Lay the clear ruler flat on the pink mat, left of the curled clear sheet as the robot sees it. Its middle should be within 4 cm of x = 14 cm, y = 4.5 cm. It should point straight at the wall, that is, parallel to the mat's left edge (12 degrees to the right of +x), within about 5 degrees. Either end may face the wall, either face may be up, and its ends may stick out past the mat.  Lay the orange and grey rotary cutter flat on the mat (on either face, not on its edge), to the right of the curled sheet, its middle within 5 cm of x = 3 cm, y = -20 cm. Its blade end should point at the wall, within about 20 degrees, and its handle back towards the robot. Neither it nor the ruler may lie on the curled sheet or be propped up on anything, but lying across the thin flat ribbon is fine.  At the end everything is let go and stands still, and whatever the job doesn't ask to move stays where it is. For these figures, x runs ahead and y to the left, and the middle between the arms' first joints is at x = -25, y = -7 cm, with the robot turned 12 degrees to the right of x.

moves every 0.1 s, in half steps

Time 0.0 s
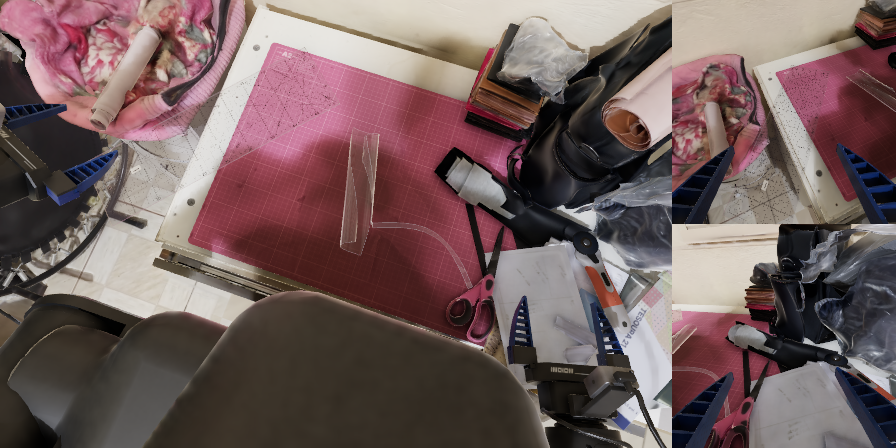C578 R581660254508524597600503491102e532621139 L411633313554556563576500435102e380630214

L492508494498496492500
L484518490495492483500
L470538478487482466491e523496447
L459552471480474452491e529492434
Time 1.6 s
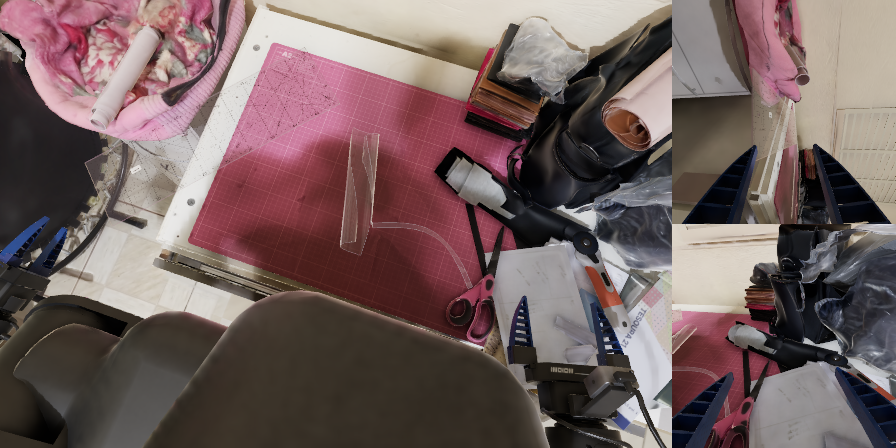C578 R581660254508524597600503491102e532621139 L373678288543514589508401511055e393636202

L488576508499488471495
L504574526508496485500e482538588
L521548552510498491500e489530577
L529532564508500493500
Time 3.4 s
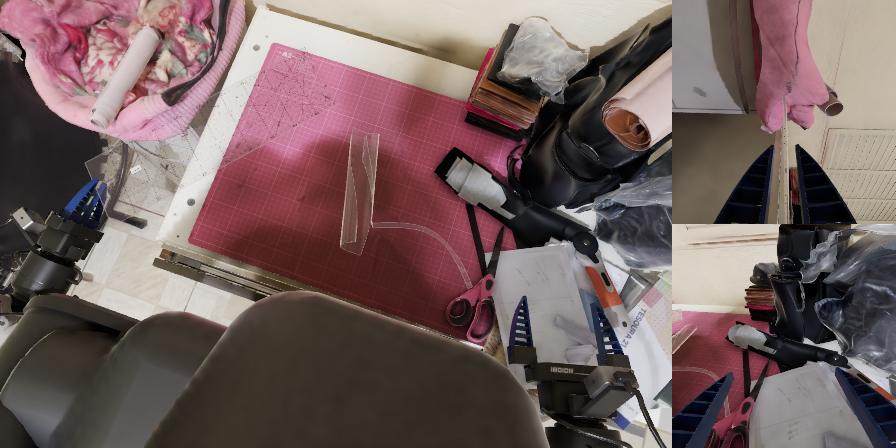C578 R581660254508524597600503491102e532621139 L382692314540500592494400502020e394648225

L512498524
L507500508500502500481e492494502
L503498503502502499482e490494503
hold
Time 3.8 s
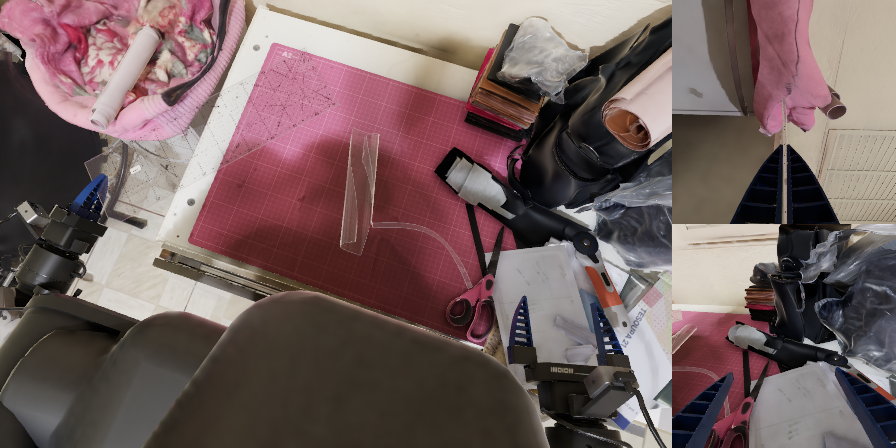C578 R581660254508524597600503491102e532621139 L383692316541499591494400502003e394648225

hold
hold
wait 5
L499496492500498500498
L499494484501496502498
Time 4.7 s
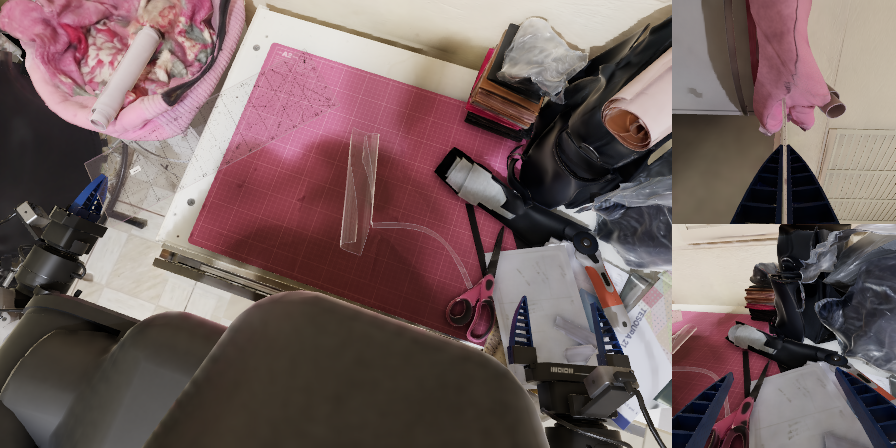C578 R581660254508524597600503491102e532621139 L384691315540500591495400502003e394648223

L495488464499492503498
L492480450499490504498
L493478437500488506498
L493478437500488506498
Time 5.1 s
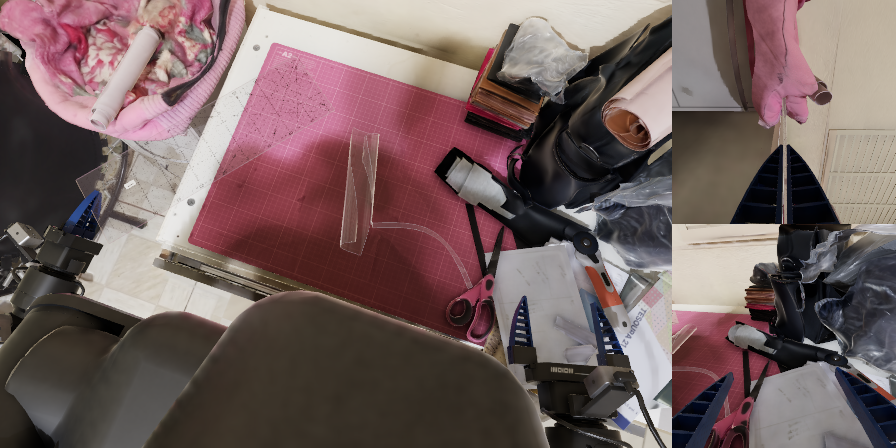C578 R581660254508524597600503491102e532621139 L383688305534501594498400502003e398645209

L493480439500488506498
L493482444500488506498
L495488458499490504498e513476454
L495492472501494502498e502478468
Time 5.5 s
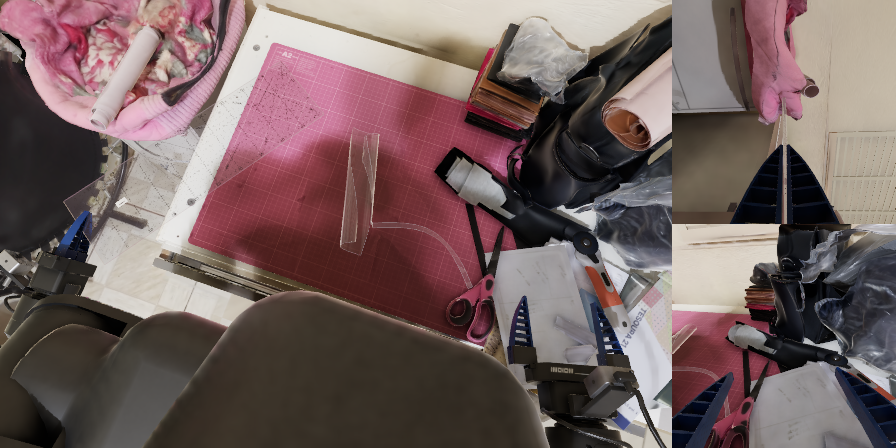C578 R581660254508524597600503491102e532621139 L382685295527502596502400502003e403642199

L501496485
L501498496
hold
hold
L500498500500500500514
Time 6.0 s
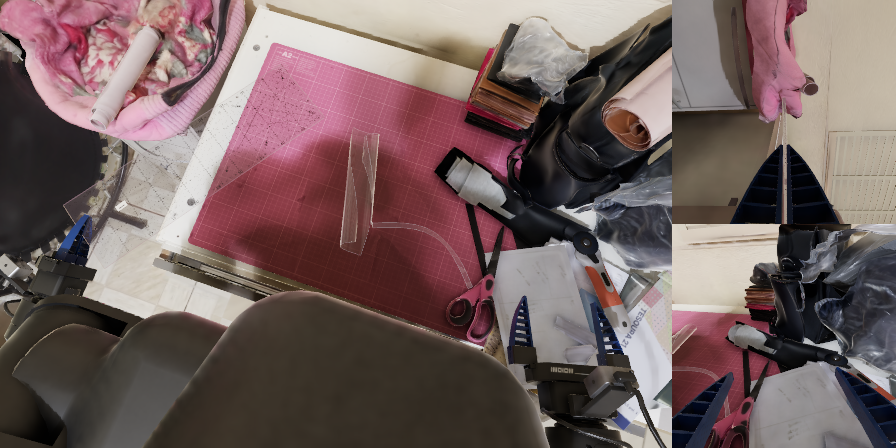C578 R581660254508524597600503491102e532621139 L382685294527502596502400502005e402641197

L500498500500500500509
hold
hold
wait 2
L505498494498500501500
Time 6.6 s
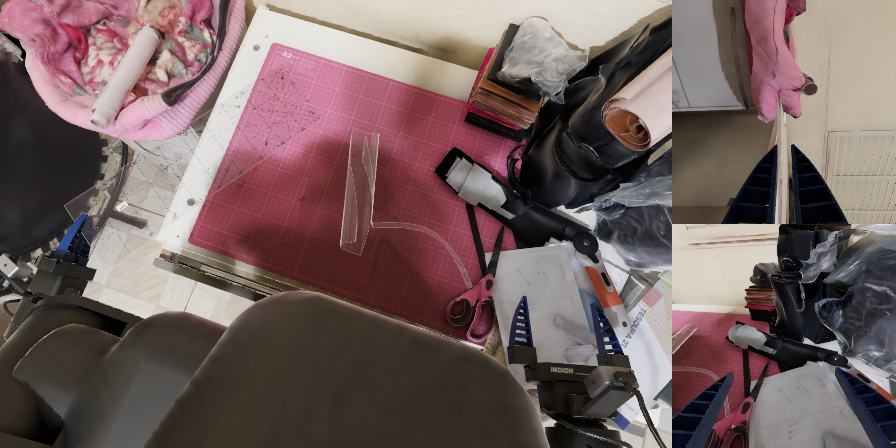C578 R581660254508524597600503491102e532621139 L382684294527503596502400502012e402640197

L509496489496502501500
L531494471492512502500
L548490460491518505500
L565486448493522504500
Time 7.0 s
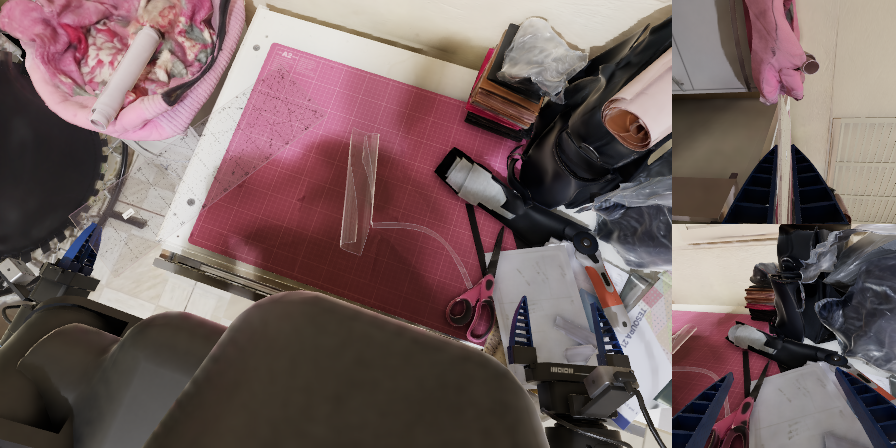C578 R581660254508524597600503491102e532621139 L390682288536508593505400506012e402635191

L578486442492526502500e490448463
L587492443494528500500e488448468
L590494446493528498500
L593496449495524497500
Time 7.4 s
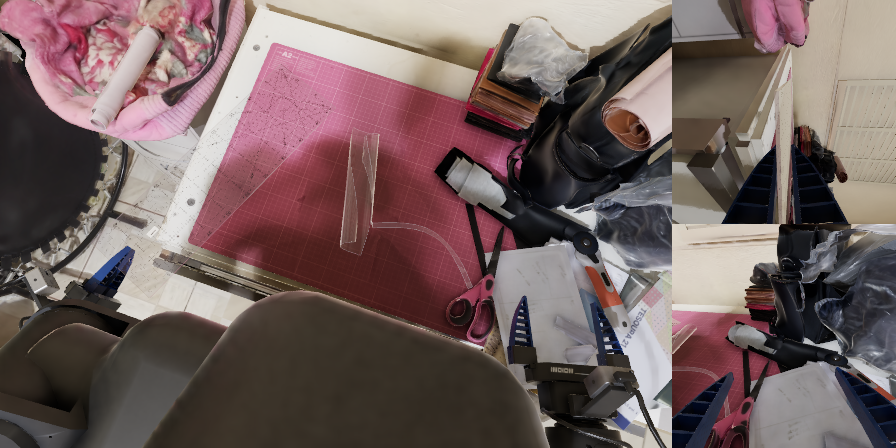C578 R581660254508524597600503491102e532621139 L408681277554512584507401510012e402626185

L592498454497522499500
L596502459499518498500
L597502463501514496500e507478483
L598506471501508496500e510482484
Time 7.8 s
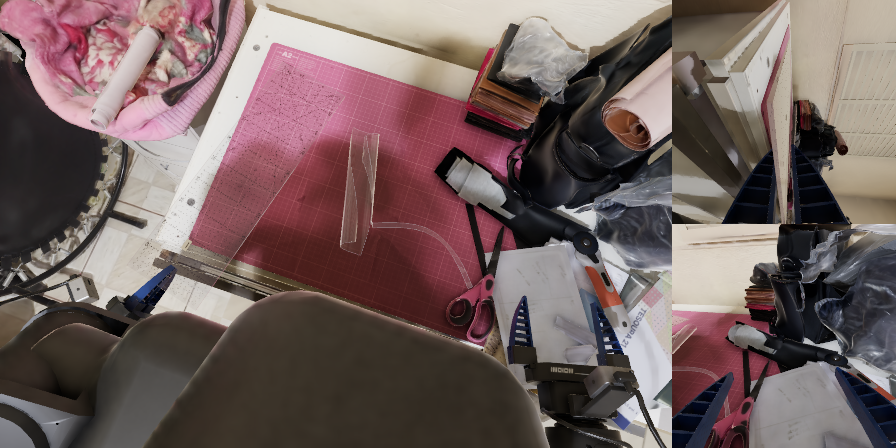C578 R581660254508524597600503491102e532621139 L428681269563511577507401509012e405623181

L598510473501506496500
L595512482
Re500500500 L553508494e503498497
L551506496503500497500e494498502
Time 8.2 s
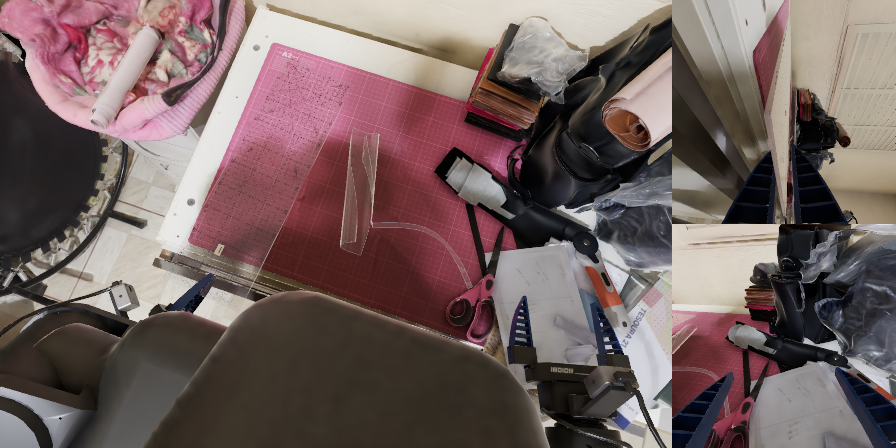C578 R581660254508524597600503491102e532621139 L443683266565510576506400508012e409623179

L560514496
L564516503503502495500
L538518507505500496500
L520520504506500498500e485522519
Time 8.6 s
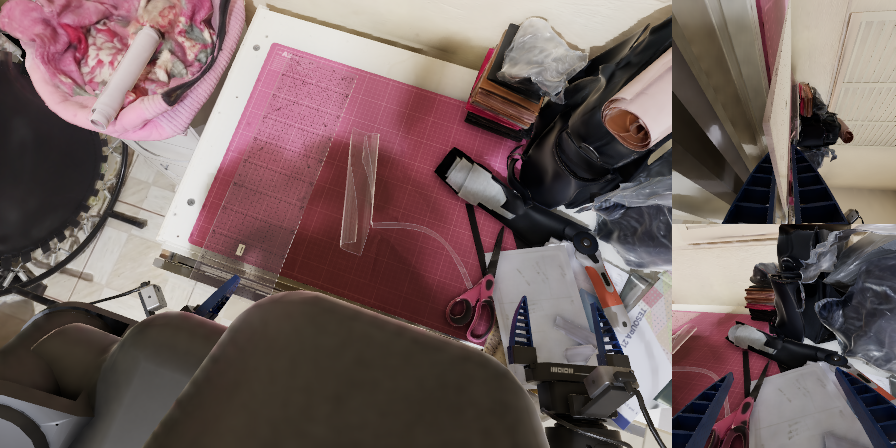C578 R581660254508524597600503491102e532621139 L453687266565506576504400505012e411626180

L509516501e473512519
L506512500
L503506501
hold
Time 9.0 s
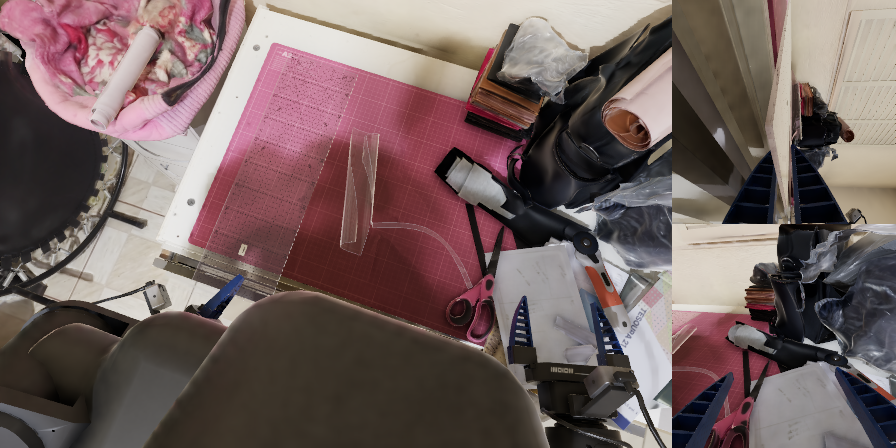C578 R581660254508524597600503491102e532621139 L454689266566506575504400504012e408627182

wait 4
L494500494500500500507
L490500488500500500507
L474500472500500500515
L461500458500500500512e477482501
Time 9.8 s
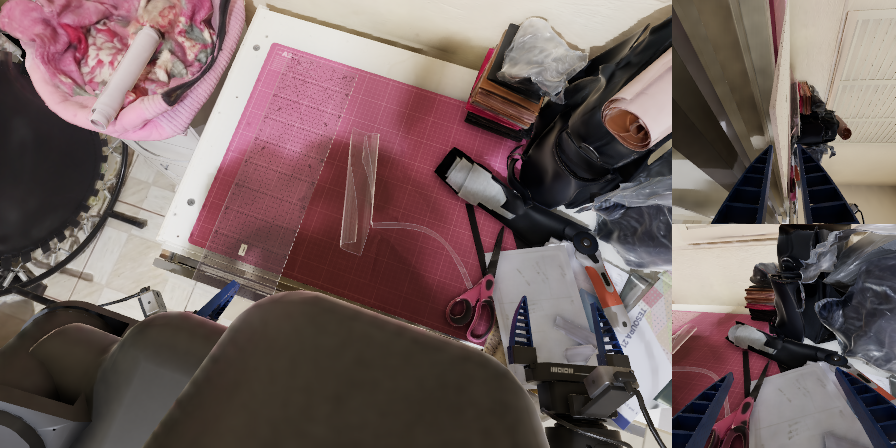C578 R581660254508524597600503491102e532621139 L450688262566504575503400503026e407626182

L449504447498498501518e471478501
L451504438498500501513
L461504451498500501510
L471502469498500501505
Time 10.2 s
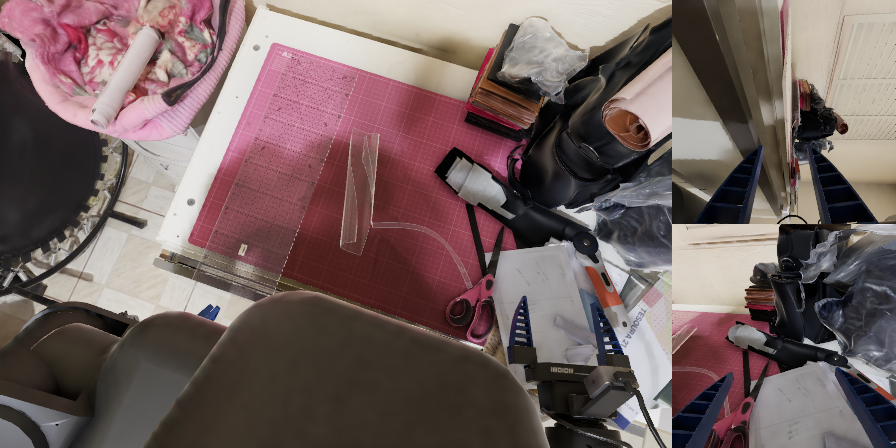C578 R581660254508524597600503491102e532621139 L442689252566505575503400504044e403623182

L486500488
L494502495e490496503
hold
hold
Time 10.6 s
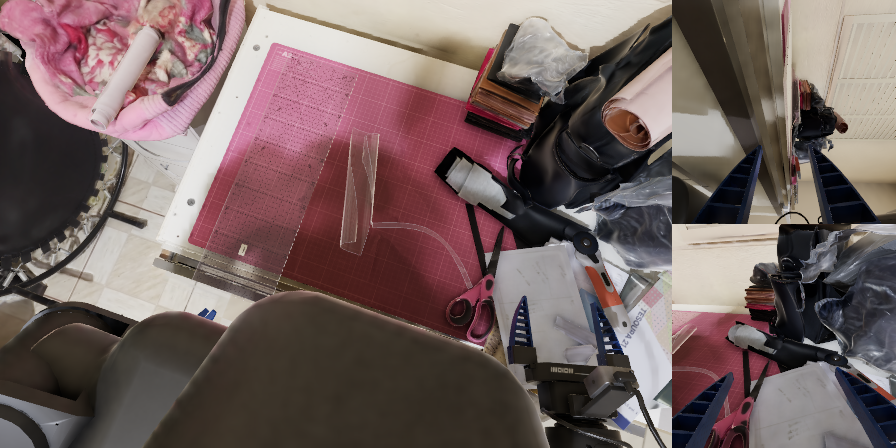C578 R581660254508524597600503491102e532621139 L441689251566505575503400504046e402622183

hold
hold
R504498501496494489500
R509498501490490476500
R520494502482480451495
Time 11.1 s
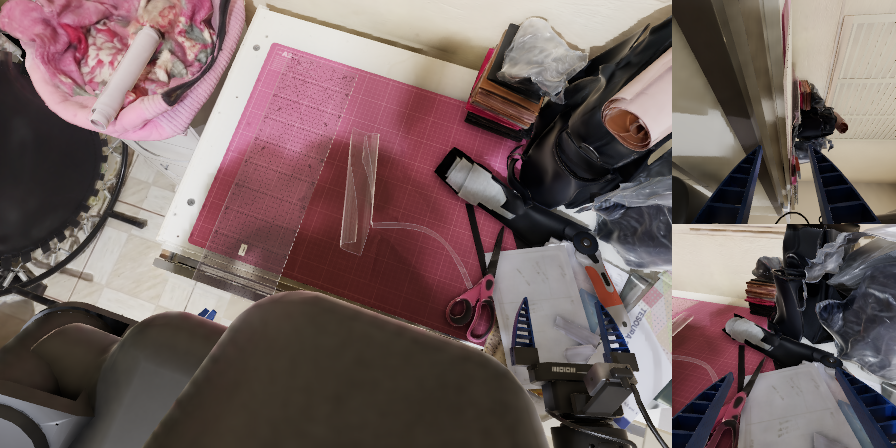C578 R583660254506529596599488497101e536620138 L441689251566505575503400504046e402622183

R526490502477472434495
R531488505474464426493
R531488505473460422495e584454492
R533488504474456424493e582456499
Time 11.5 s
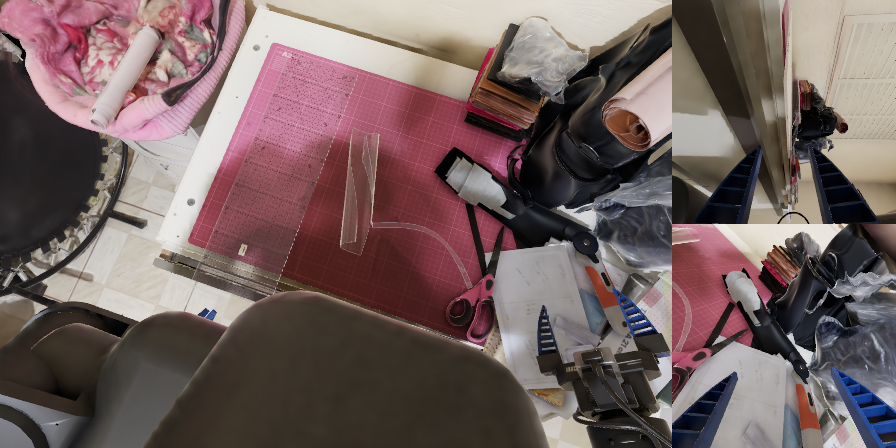C578 R590659254501545589575441529093e551613137 L441689251566505575503400504046e402622183

R530492503473454427495
R533494504475450428493
R529496505478446429494
R537500503478446431492
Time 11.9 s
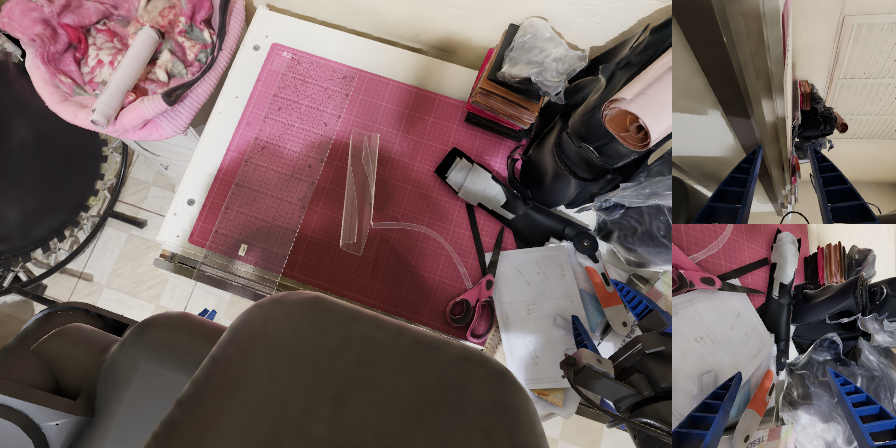C578 R596658255498561579519423561084e566605140 L441689251566505575503400504046e402622183

R535500504477444436495
R537504503476440438493
R537506503477436440495
R537508505478434444493
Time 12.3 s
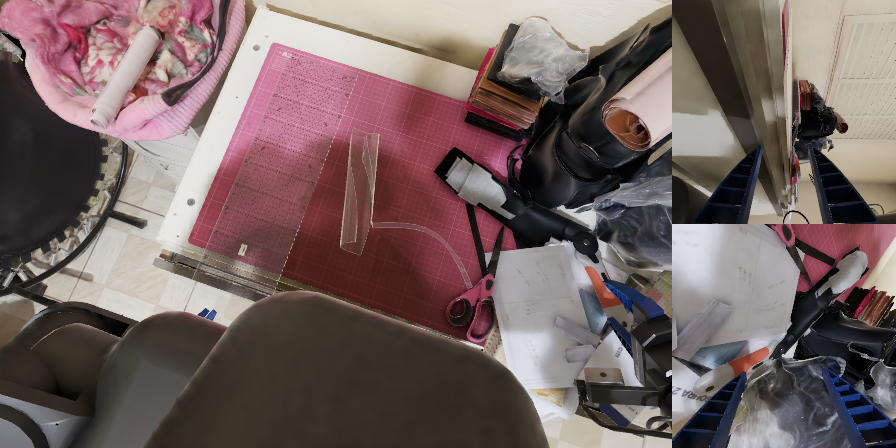C578 R603660255495576565454441566075e580599146 L441689251566505575503400504046e402622183

R537510505479432448495
R537514505480430450493
R537516503479430452495
R535520504478428459493
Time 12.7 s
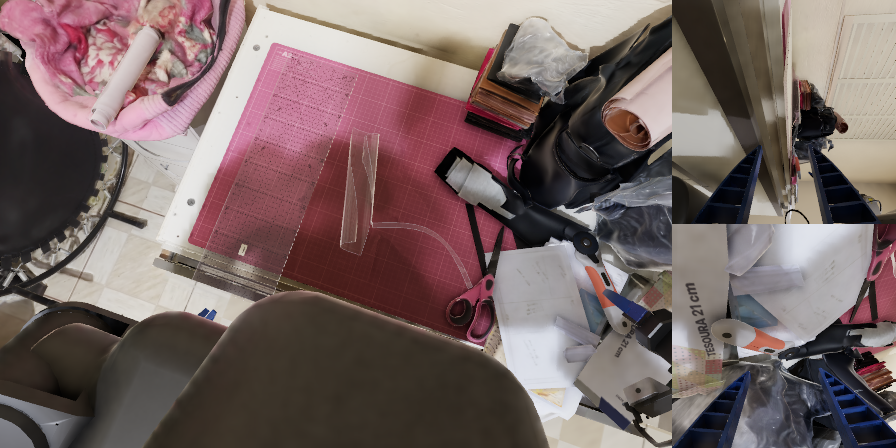C578 R610663255495587549409476534067e591592157 L441689251566505575503400504046e402622183

R535520504479424461494
R535520504478426465493
R532520502480430469495
R526514502484450478500
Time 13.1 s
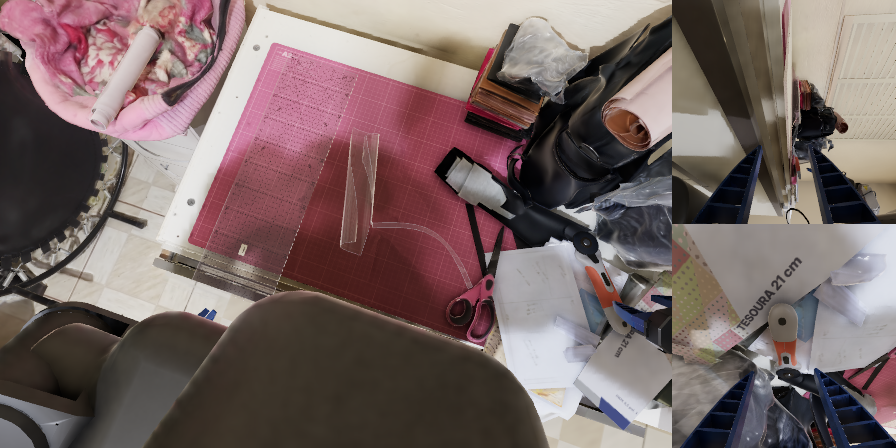C578 R617668255496594533402502483059e599586168 L441689251566505575503400504046e402622183

R515510501489468487500
R507504502496484493500
R503502501
hold
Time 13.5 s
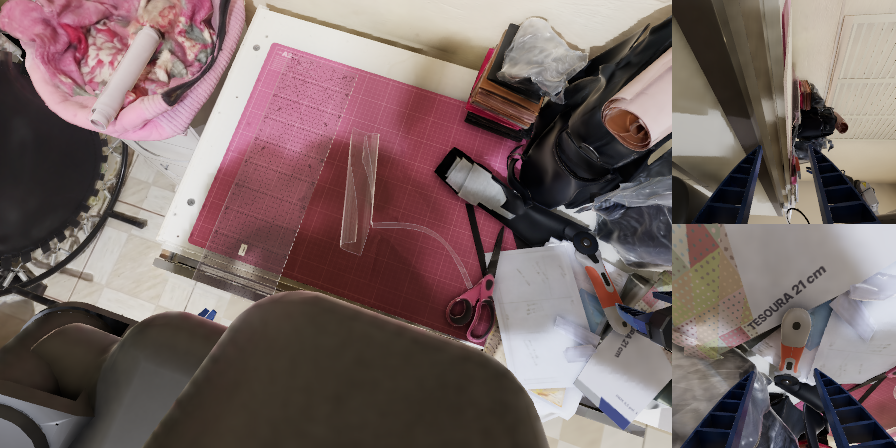C578 R618669256497595529404505472059e601584172 L441689251566505575503400504046e402622183

hold
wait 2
R498510501500504500500
R494522502500506500500
R485540505500508500490
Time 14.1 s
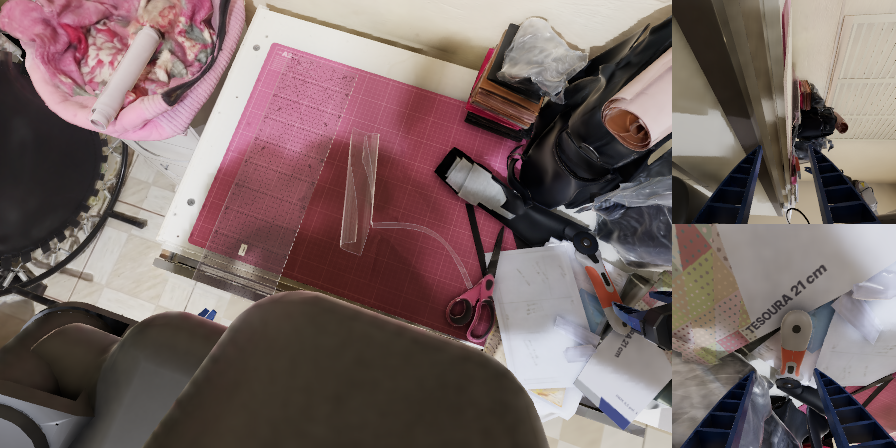C578 R618672256498595530403506476057e601583173 L441689251566505575503400504046e402622183

R483552507498512501490
R485550505498506501492
R492542507
R494528506
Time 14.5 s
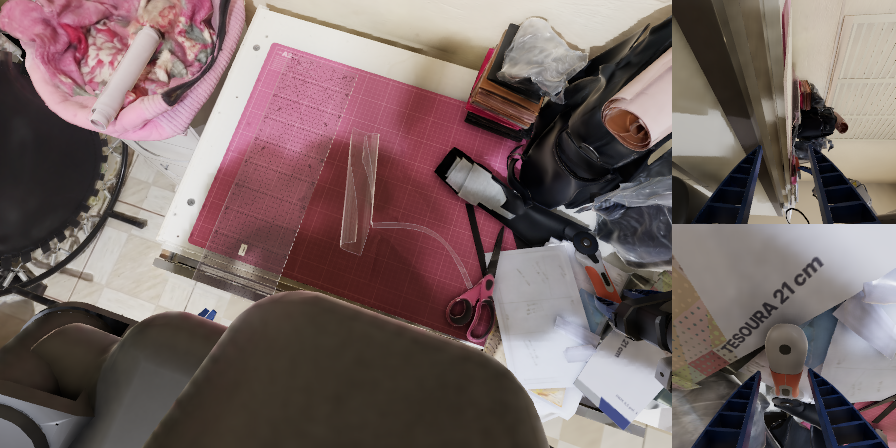C578 R615681258500595530402506480047e603580178 L441689251566505575503400504046e402622183

R499518503
R501508502498500501460
R500502500498500501460
R500500500500500500469
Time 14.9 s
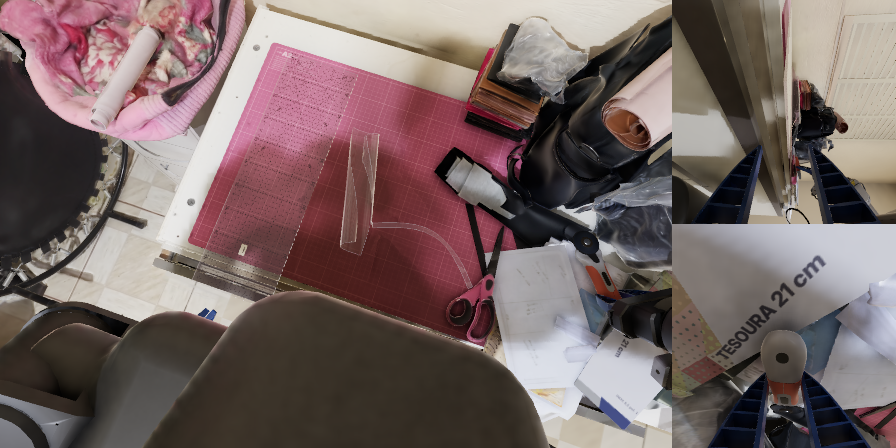C578 R615683259499596529402505480029e604579181 L441689251566505575503400504046e402622183

R500500500500500500472
R500500500501500502472
R500500500501500502472
hold
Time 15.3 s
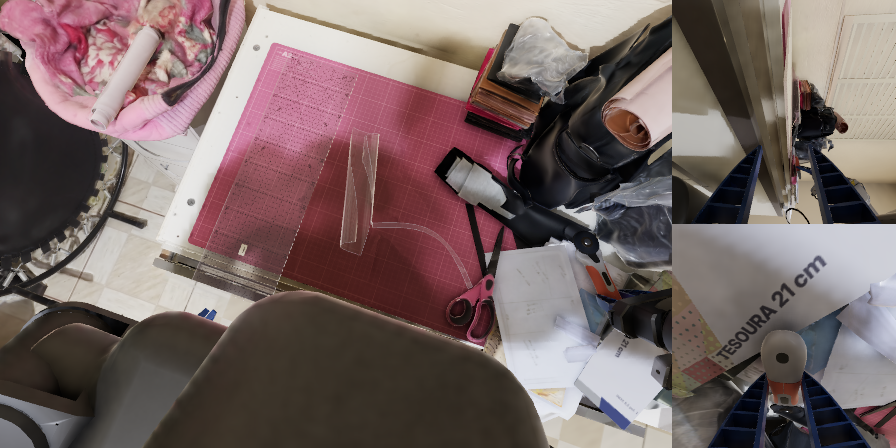C578 R615683259499596529402505480029e604579180 L441689251566505575503400504046e402622183

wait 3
R499490496
R500480494
R488460487
R475442481
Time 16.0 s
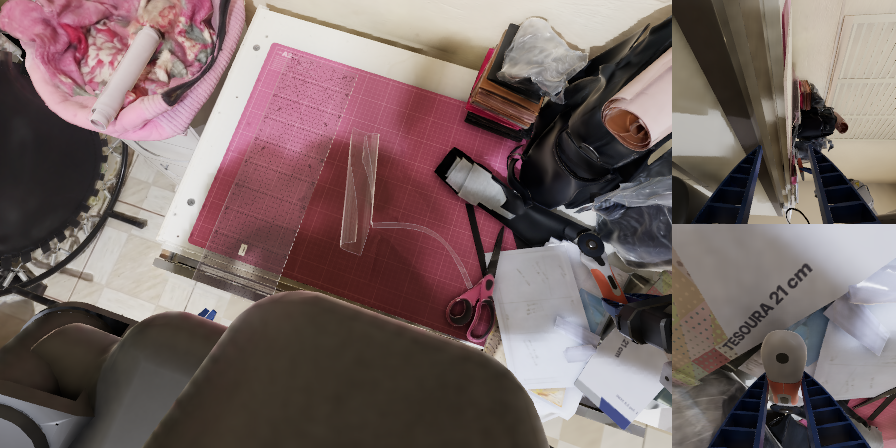C578 R614676256499596529402505480029e602582175 L441689251566505575503400504046e402622183

R470448486
R474464490
R484482495
R496494499
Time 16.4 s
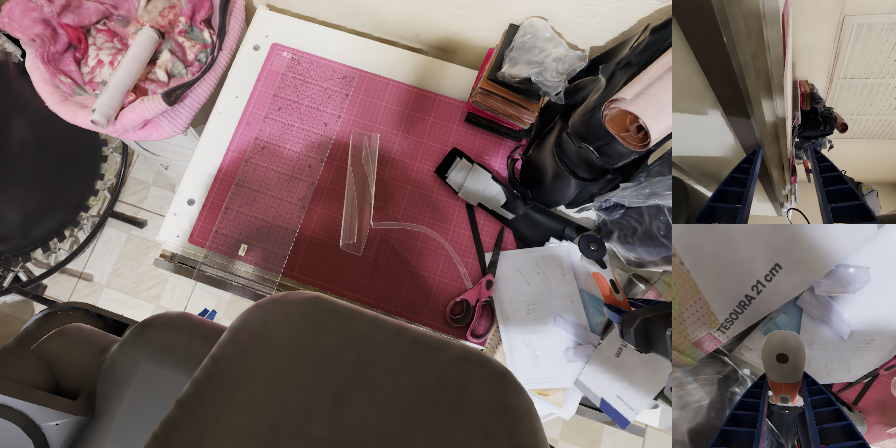C578 R610670255499596530402505480029e600584169 L441689251566505575503400504046e402622183

R499500498
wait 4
R482500508500502500490
R463498516502504499490
R426498530502506499490
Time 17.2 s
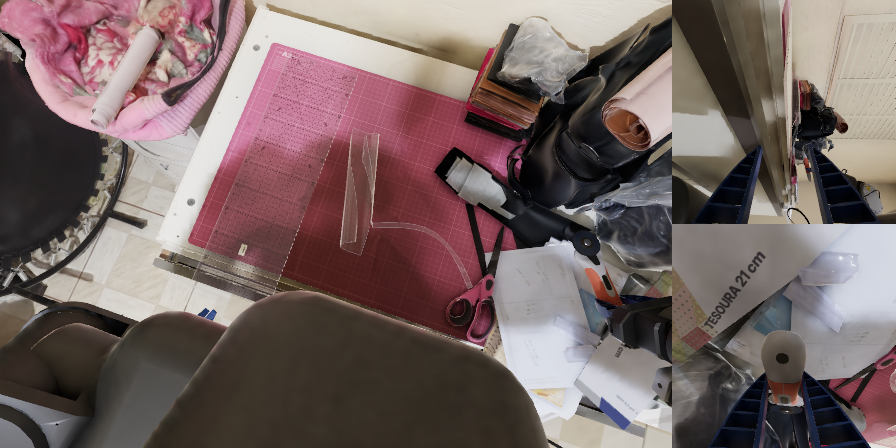C578 R605670257500595530401505485029e600582171 L441689251566505575503400504046e402622183

R397498539501510502490
R377496548501506504490
R375496550501506502490
R374500546500508500490
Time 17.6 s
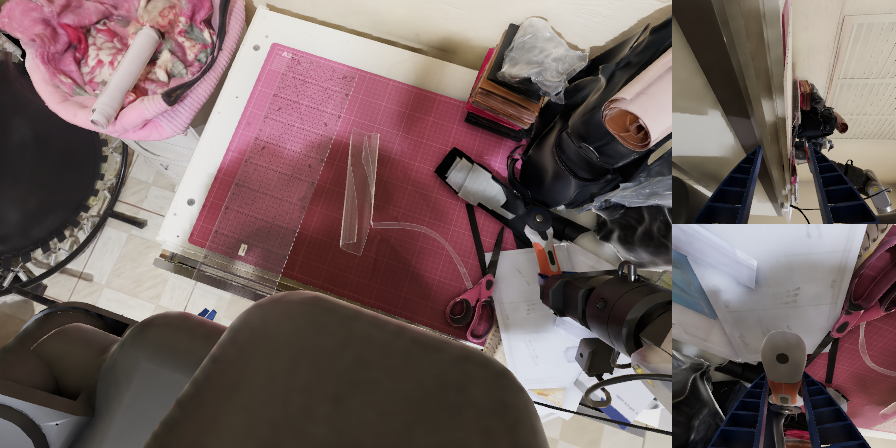C578 R582669267502595532400503495029e603570189 L441689251566505575503400504046e402622183

R375504542500510500490
R367512538501514502490e452422698
R353520539501516504490e434458708
R343528540502518506490e418490711
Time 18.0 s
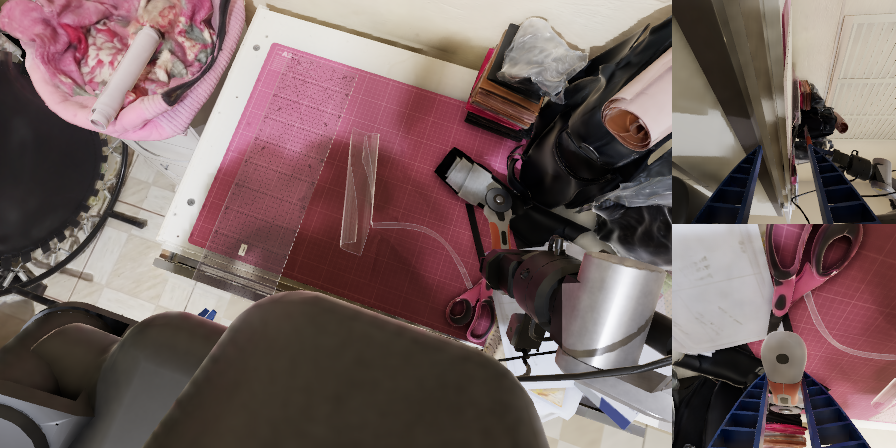C578 R562670275506594533400503508029e595558221 L441689251566505575503400504046e402622183

R336532540502520508490e401518704
R350538531506516506490e403546676
R378542526509512501490e411568635
R420548511510508499490
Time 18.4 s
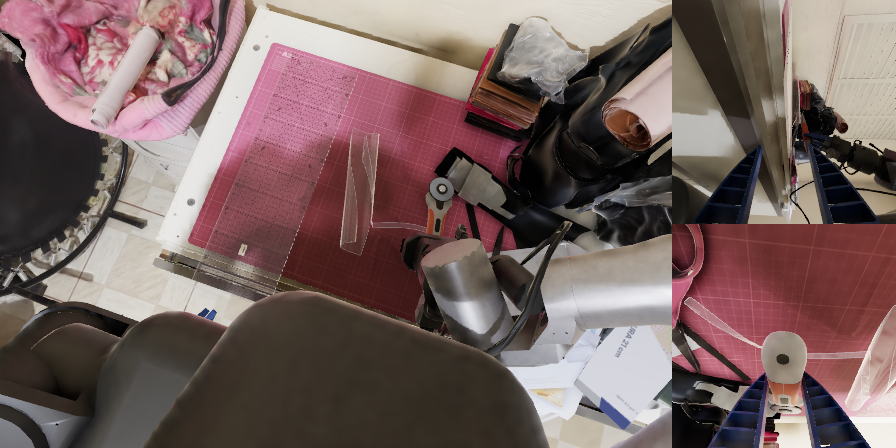C578 R537677282509592538402500522029e578566252 L441689251566505575503400504046e402622183

R443550506512504498490
R468544498510504497490
R480534498508502498490e492578521
R493524498e514564504
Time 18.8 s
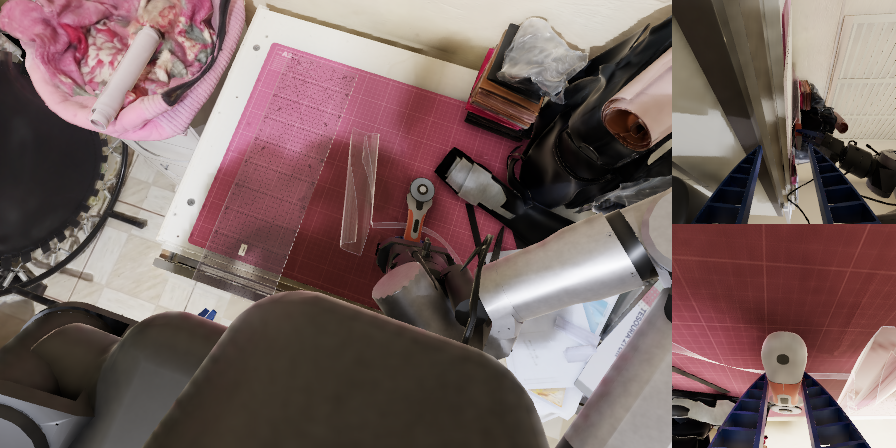C578 R531684283511589545403501523029e571580261 L441689251566505575503400504046e402622183

R496518495501502502490
R501506502
hold
hold
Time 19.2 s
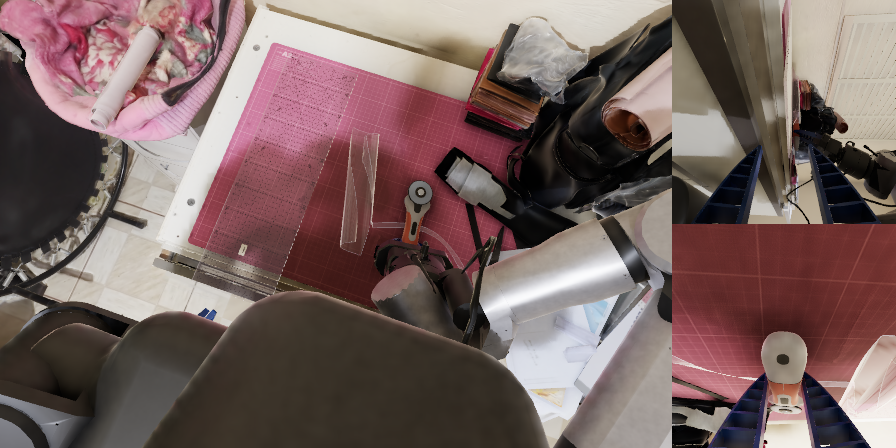C578 R530686282511589545403500524029e572584261 L441689251566505575503400504046e402622183

hold
R503502501502500499516
R500500500502500499516
R499502498500500500513
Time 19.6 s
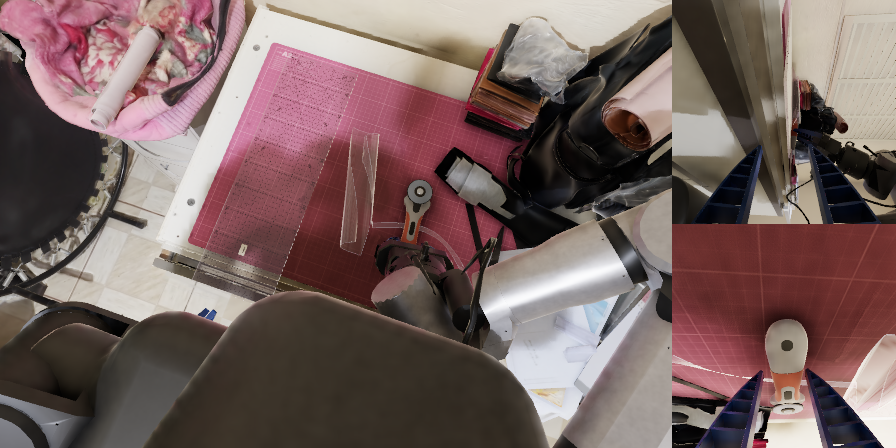C578 R531686283511588546403500524043e573585261 L441689251566505575503400504046e402622183

hold
hold
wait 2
R502490499
R500482500
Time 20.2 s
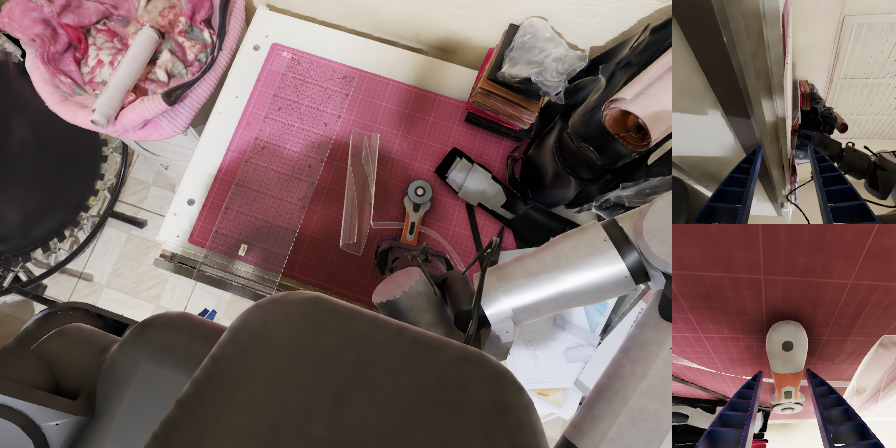C578 R531685282511588546403500524044e574583260 L441689251566505575503400504046e402622183

R499458498495500504512
R501438496487500506512
R501420497481500512518
R503410497476500516513
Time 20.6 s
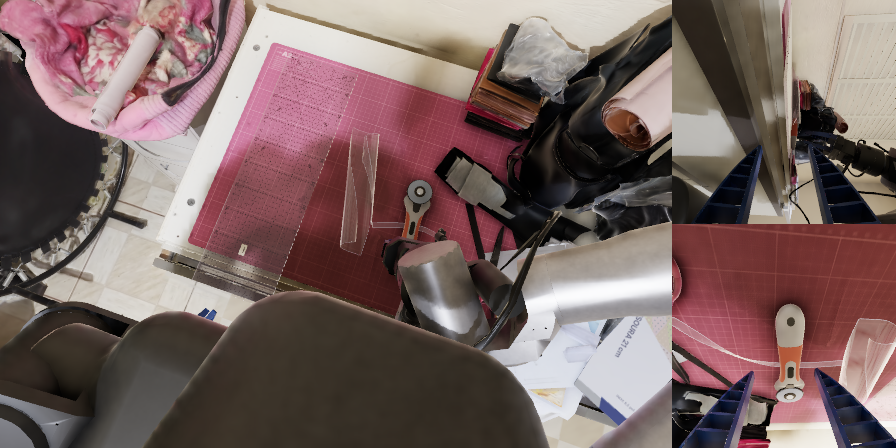C578 R531674278506595531403498523063e580570253 L441689251566505575503400504046e402622183

R504426505485502513511
R502448514492502509506
R501476504495500504500
R499488511
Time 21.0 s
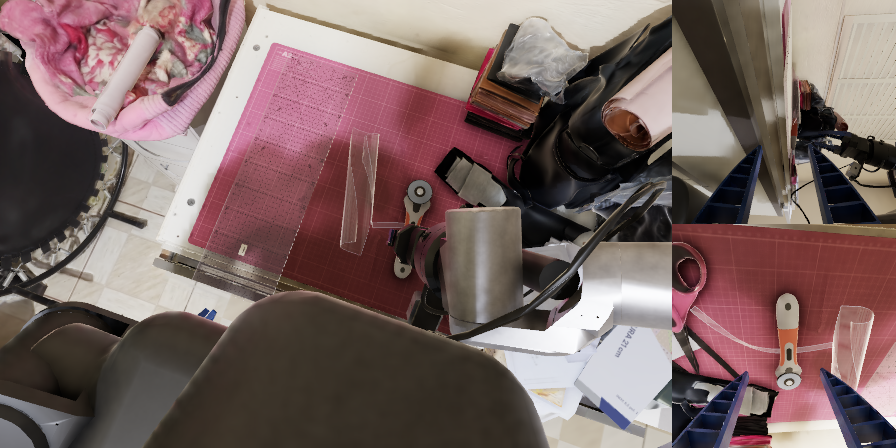C578 R532665278501597524403495524071e584561244 L441689251566505575503400504046e402622183

R499496503
R499498503
hold
hold
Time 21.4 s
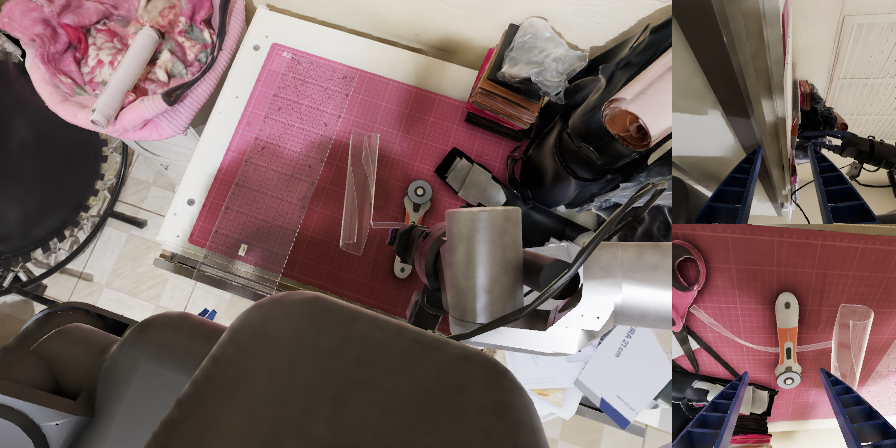C578 R532665279501597525403495524071e584561244 L441689251566505575503400504046e402622183

hold
hold
hold
hold
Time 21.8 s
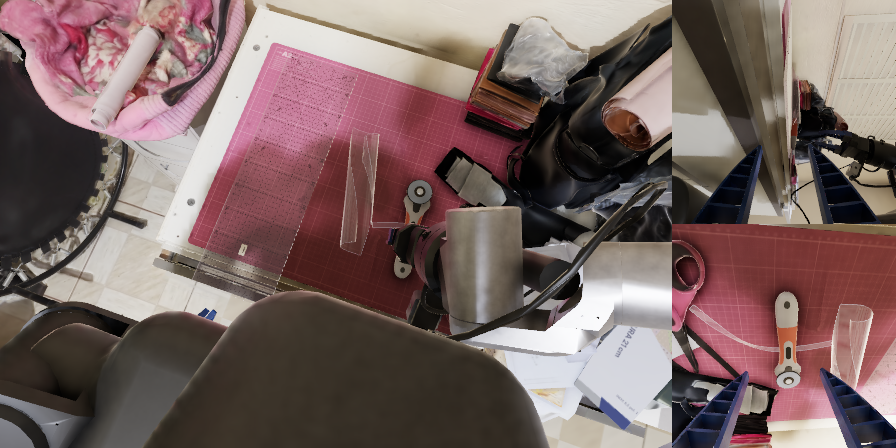C578 R532665279501597525403495524071e584561244 L441689251566505575503400504046e402622183

hold
hold
hold
hold
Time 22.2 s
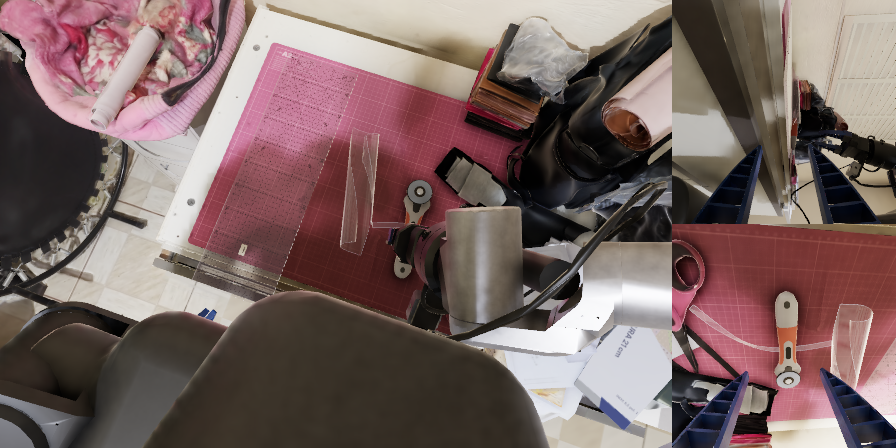C578 R532665279501597525403495524071e584561244 L441689251566505575503400504046e402622183

done
